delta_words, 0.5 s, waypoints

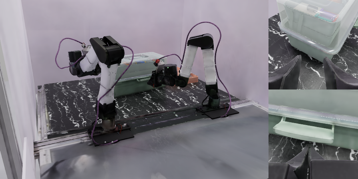R 93 496 1376, -66 10 74, 75 1 67, 0. L -211 383 1280, 49 5 87, 87 0 -49, 40. Camera 583, 0 37 93, 100 0 0

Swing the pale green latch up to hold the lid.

R left 11 up 49 away 7 ccw 2 L down 1 tipaway 0
